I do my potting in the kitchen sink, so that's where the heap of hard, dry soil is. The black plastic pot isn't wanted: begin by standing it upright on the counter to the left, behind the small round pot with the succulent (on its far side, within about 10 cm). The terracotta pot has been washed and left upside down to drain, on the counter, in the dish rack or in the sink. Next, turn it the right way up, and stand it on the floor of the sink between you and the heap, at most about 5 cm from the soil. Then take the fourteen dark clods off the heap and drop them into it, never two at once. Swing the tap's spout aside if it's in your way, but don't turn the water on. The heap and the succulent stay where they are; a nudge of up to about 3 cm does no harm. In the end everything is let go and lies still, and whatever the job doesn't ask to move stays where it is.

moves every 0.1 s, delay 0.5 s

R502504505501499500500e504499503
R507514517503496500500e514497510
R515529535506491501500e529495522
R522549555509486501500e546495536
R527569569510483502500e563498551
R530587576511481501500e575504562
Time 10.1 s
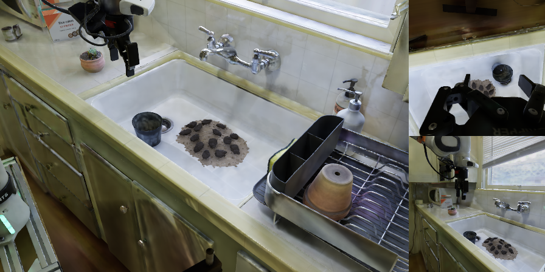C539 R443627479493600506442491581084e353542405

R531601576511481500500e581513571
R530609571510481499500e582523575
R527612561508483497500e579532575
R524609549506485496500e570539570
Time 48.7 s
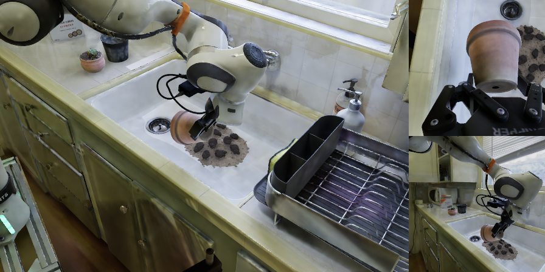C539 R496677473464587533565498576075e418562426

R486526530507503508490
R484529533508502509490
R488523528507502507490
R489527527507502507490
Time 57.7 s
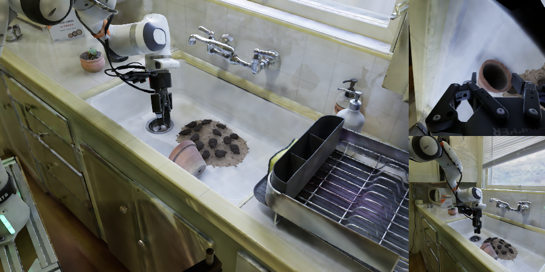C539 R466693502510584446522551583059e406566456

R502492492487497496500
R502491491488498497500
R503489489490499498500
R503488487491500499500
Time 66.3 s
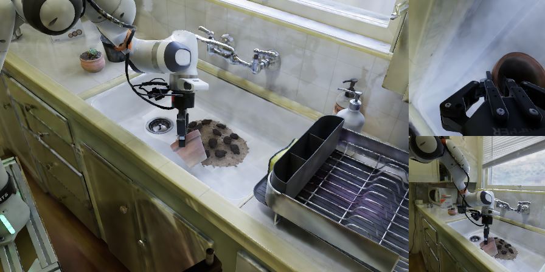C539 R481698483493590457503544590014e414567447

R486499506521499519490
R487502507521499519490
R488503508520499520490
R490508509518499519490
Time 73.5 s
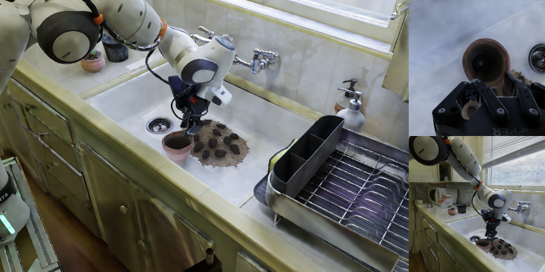C539 R483698504469595503469487594040e425573437

R505504521501481476500
R505509520502482477500
R502508511501487483500
R501512506501489486500
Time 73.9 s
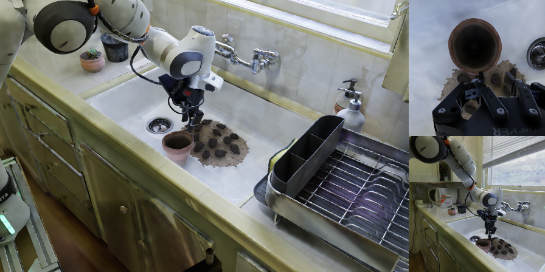C539 R485699514489599502452493587040e421570441

R502514503501491488500
R502516502501492489500
R500516503501492491500
R499514504501493492500
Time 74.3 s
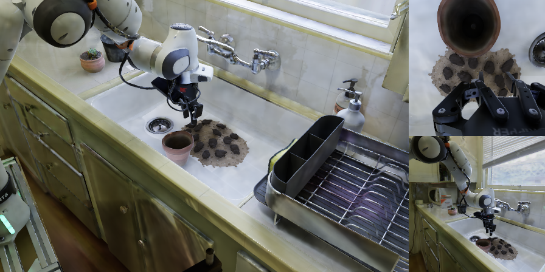C539 R487701521507600504439501579040e419570445

R499511504501494494500
R499509503501494494500
R499508503501494494500
R499508503501494494500
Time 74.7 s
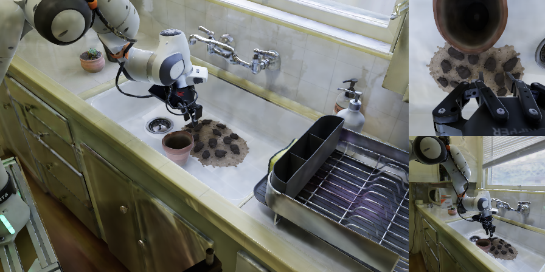C539 R488705522516599505435507575040e418571447

R498509503501494494500
R497506502501495495500
R497503502501496496500
R497501501501496497500
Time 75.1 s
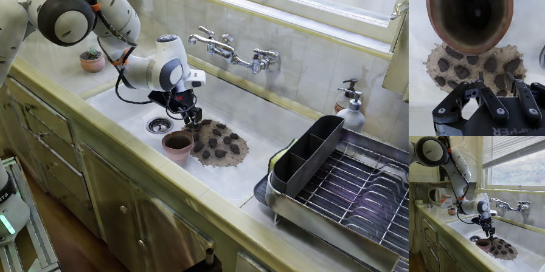C539 R488708523520598506433509573040e418573450

R497499501501496497500
R497499501501496497500
R497499501501496498500
R496500500501497498500
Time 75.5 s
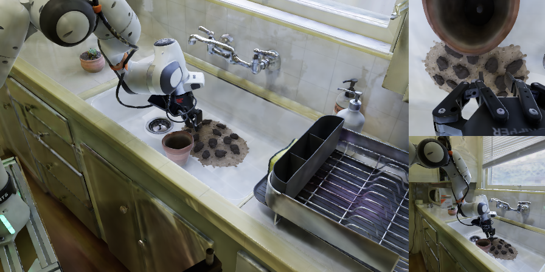C539 R488711524523597506432511572040e418574451

R496499499
R497499498
R498497498
R499496498
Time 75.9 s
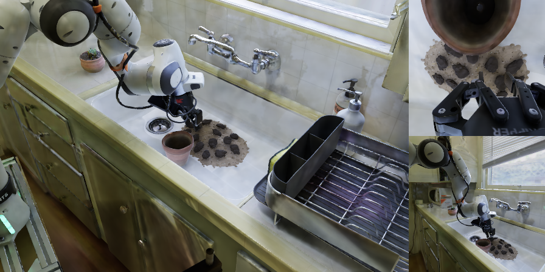C539 R489711524524597507431512571040e418574451

R500496499
R500497499
hold
hold
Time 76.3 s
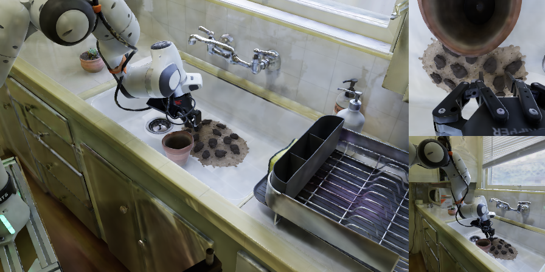C539 R488712524525597508429512570040e418574452

hold
hold
hold
hold
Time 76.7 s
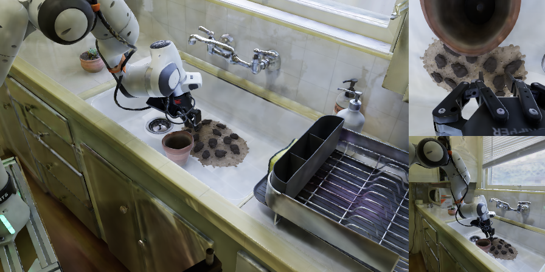C539 R488711524525596508429512570040e418574452

R502512500
R504522501
R505528502
R506531505
R509529509
R511525511
R512521512
R512518512
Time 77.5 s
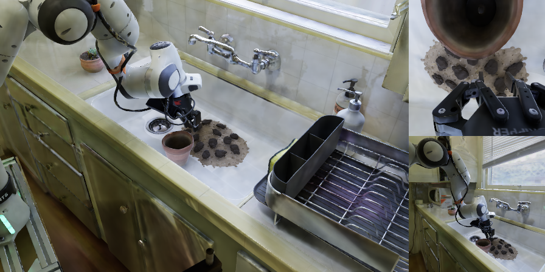C539 R487712523525597507430513570040e418574452

R511517511
R511516511
R510515510
R509513510
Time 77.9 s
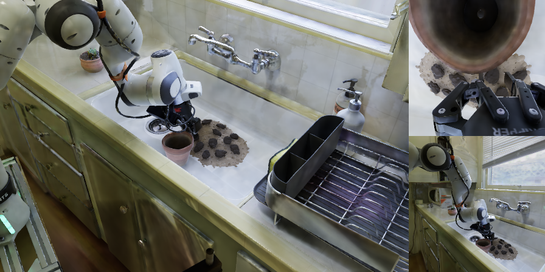C539 R487719522524597507430513570040e420578454

R508511510
R508510509
R507508509
R507507509
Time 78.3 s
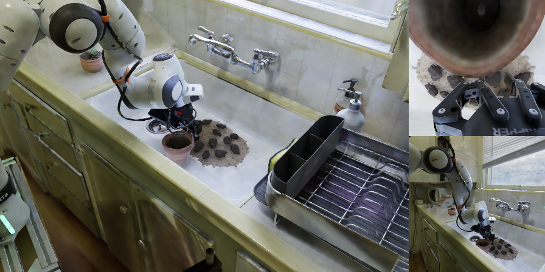C539 R488722522524597507430513570040e421580455

R507507509501500499460
R507506509501500499460
R506506507501500500462
R504505505501500500471
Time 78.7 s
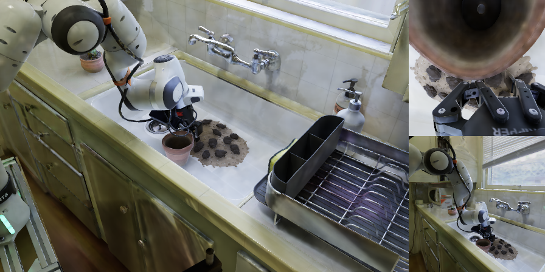C539 R489723523524597507430513570040e421582455

R504506504501500500474
R502506502500500500478e504509502
R501509499500500501488
R501509496
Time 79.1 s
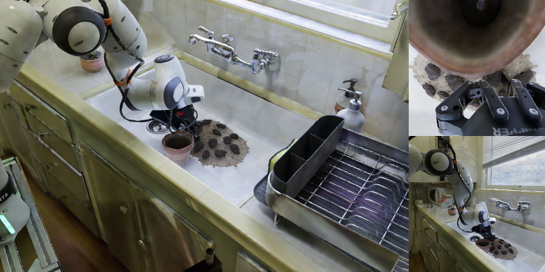C539 R489723524525597507430513570028e422582456

R501508496
R501508496
R501508496
R501508496
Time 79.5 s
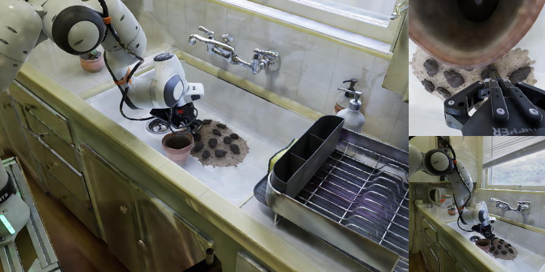C539 R490722525526596508429513570000e421582456

R501508496
R501508496
R501508496
R501507496499500501540
R501507496499500501540
R501507496499500501539
R503506493499501501530
R505506491499501501521
R505504491499501501512
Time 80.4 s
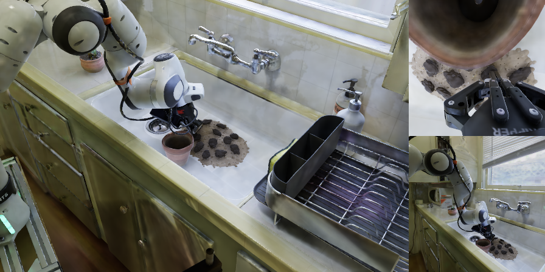C539 R490722526526596508429513570001e421582456

R502491491
R496478492
R490463495
R484450496
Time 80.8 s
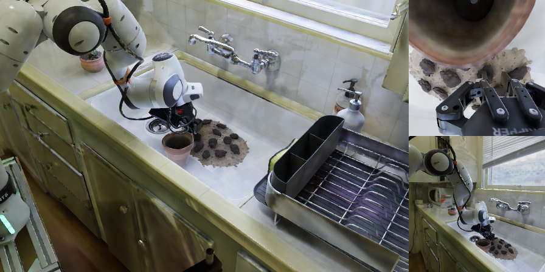C539 R489722527525596509429512569032e421582456

R482455494
R481465492
R482478490498499502500
R483486491498499503500
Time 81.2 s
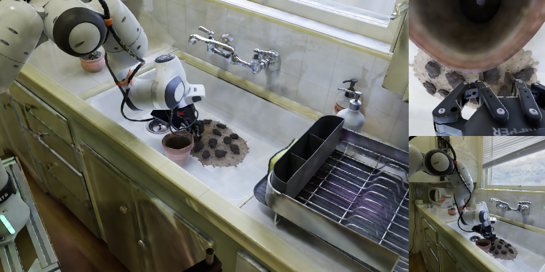C539 R491721525526596509430512571041e421581455

R484490492498499503500
R485490493499499503500
R488489494
R491490495
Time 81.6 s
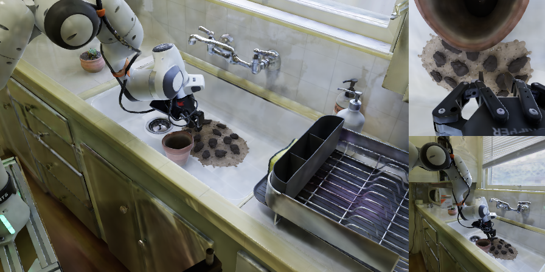C539 R491713526527596509430513571041e419577453

R495494497
R498498499
hold
R501503501
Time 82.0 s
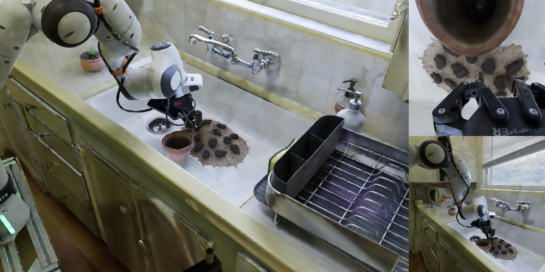C539 R488712524526596508430513570041e419575452

R502503502
R503502502
R503502502
R503502502
